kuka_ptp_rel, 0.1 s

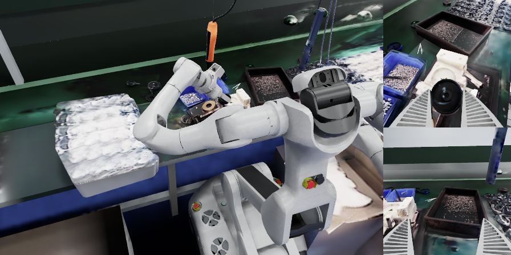R joints -143 4 7 -167 5 -25 6, 356 -251 175, 93 1 -36, 0 -100 -3, 119. L joints 31 56 34 -126 -51 69 -28, 503 37 149, 29 -60 -75, -90 -44 0, 54. Camera -528 529 1081, 67 -22 -71, -31 -95 0

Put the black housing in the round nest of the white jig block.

R: GRIP(118.9)
L: PTP_REL {A1 -4.31, A2 -2.29, A3 4.43, A4 2.61, A5 -0.26, A6 0.23, A7 1.01}
L: GRIP(43.3)
